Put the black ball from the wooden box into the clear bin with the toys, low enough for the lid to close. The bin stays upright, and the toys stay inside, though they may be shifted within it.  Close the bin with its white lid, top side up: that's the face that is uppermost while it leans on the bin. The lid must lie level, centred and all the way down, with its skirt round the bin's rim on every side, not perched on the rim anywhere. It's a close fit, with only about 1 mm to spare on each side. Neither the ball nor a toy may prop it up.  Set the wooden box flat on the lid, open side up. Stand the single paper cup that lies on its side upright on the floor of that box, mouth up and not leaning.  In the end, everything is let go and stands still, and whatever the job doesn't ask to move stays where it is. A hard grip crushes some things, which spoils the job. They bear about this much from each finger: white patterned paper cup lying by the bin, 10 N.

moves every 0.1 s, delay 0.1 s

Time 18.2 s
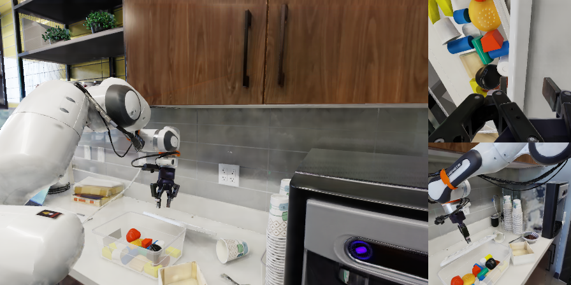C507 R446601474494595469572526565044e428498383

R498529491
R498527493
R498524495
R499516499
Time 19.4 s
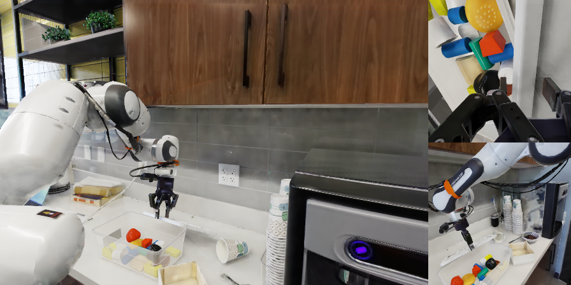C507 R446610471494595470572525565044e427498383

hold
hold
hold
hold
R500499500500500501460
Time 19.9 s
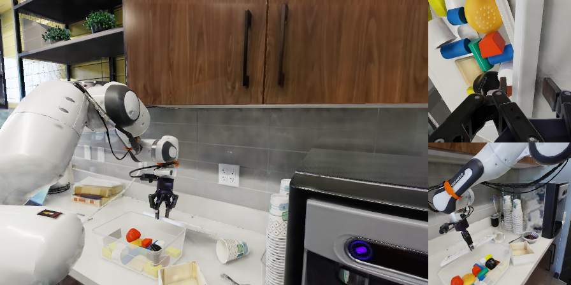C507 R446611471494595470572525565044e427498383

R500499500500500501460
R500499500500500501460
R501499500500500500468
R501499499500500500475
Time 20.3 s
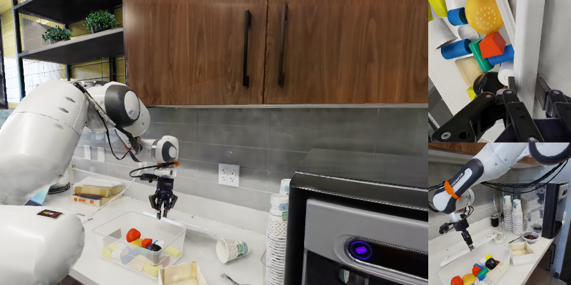C507 R446611471494595470572525565025e427498383

R501499499500500500475
R501499500500500500475
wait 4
R501486501501499500490
R502474502501498499490
R493462490505494497490
R483455475508491495490
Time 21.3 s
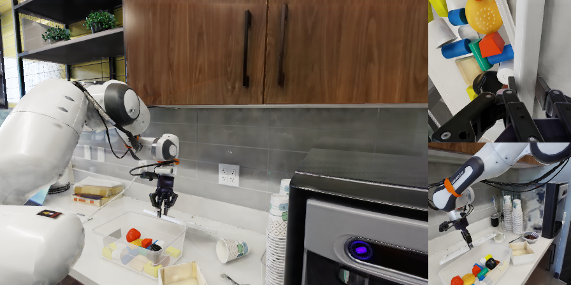C507 R446608472493596472571524566025e427496381

R472460458510487493490
R463467444512485492490
R459477435513484492490
R459484430514485492490
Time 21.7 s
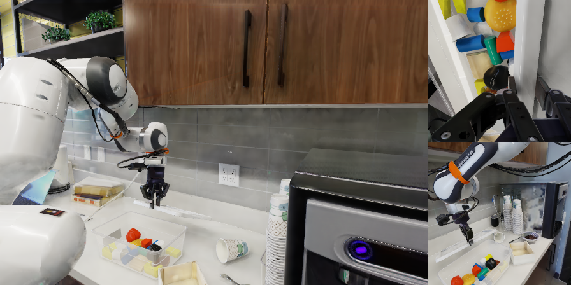C507 R438596465500598482563514576025e424483368

R461490429515486493490
R462494430516487493490
R467503437516488495490
R471509445516489496490
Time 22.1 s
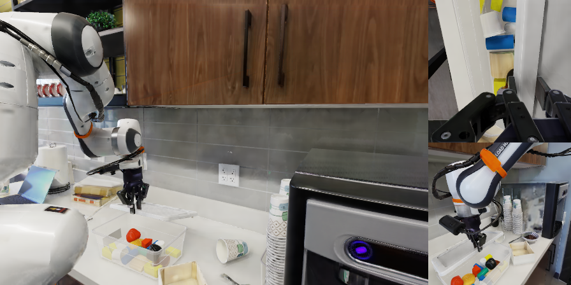C507 R423594446508600498549498587025e422471345

R483515463512492497490
R493517479509495497490
R499511493506498498490
R502505502504500498490
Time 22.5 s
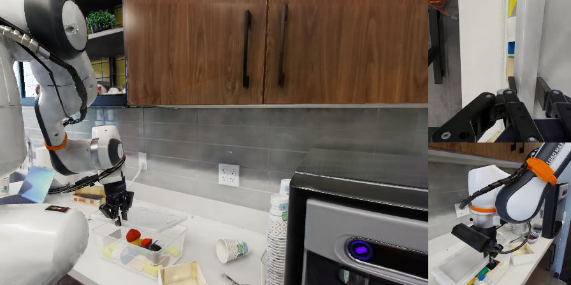C507 R418599435509599507541489591025e422468334

R502499506503501499490
R503496508503502498490
R503496508502502498490
R503496507502502498490
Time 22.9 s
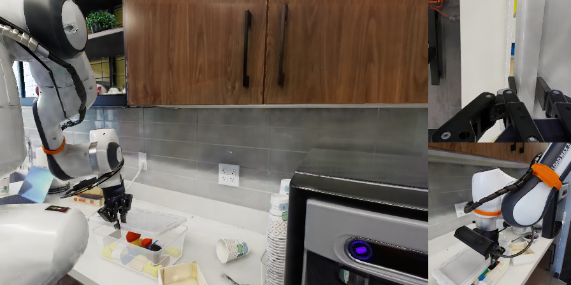C507 R418601434509599509540488591025e422468334

R503496506
R502497506
R502497505
R501499504
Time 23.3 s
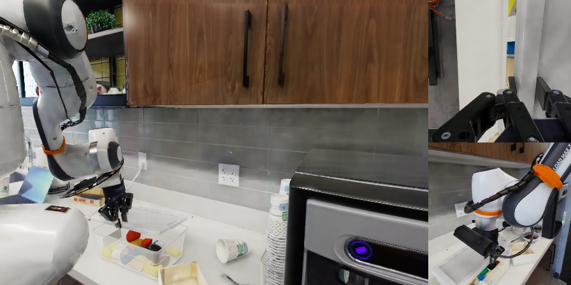C507 R419600435511599510541486590025e422468334

hold
hold
R499502500
R499502499
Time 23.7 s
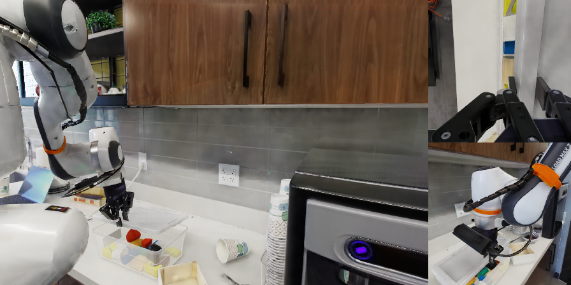C507 R419599436511599511541485590025e422468334

hold
hold
hold
hold
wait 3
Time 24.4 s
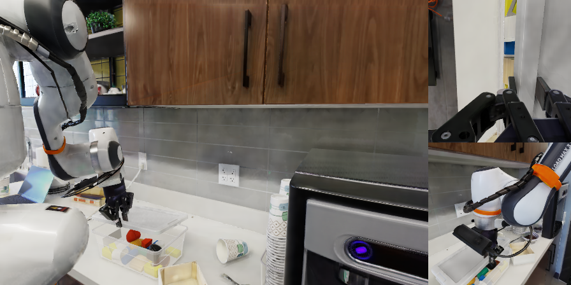C507 R419600436511599511541486590025e422468334

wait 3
R499503500
R499507500
R499510500
R498513500
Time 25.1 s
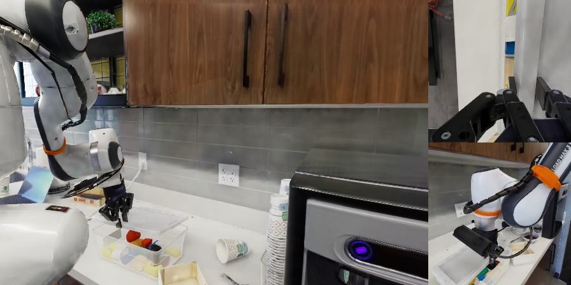C507 R419601436511599510541486590025e422468335

R498514501
R497515502
R498512502
R499508502
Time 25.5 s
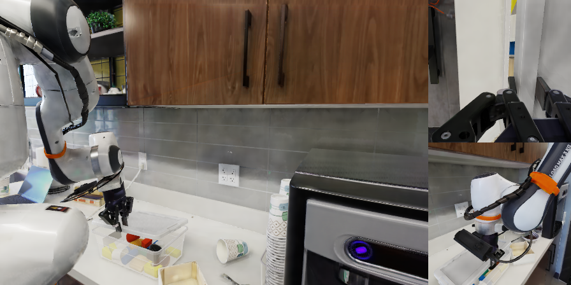C507 R419605435512599508542487590025e422468337

R501505501
R503502500
R505501499503500502490
R506501499503500502490
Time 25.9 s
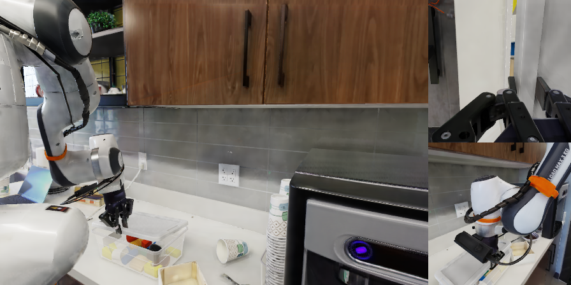C507 R419606435512599508542488590025e422469339

R506501497
R506501496
R505503495503499503490
R505505495503499504490
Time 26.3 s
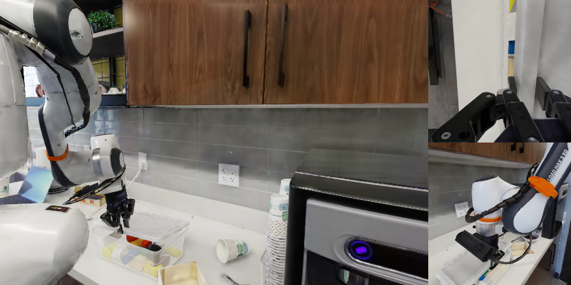C507 R420606435512599509543487590025e422469339

R505507495504499505490
R505507494504499506490
R502506493503499505490
R500504492503499504490
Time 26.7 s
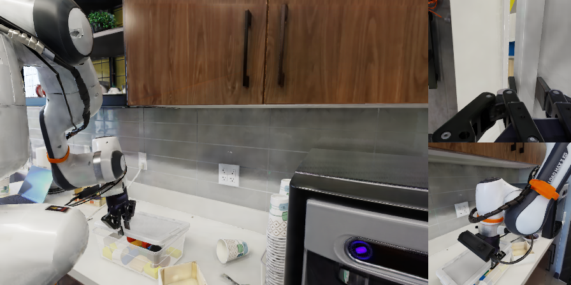C507 R421607435509599511543486589025e422469339

R500502493502499503490
R500501494502499503490
R500500495502499503490
R500500495502499503490
